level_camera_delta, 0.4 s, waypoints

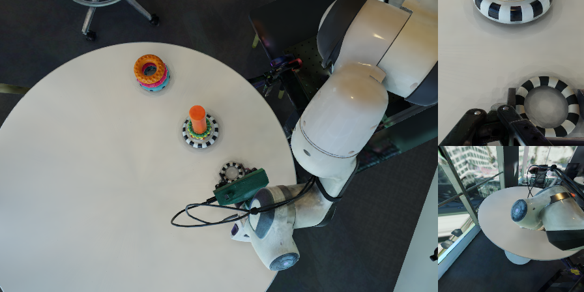R 37 1054 140, -30 68 66, 91 0 41, 59. Camera 1066, 0 98 20, 100 0 0

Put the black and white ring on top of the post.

R494445508500500500460
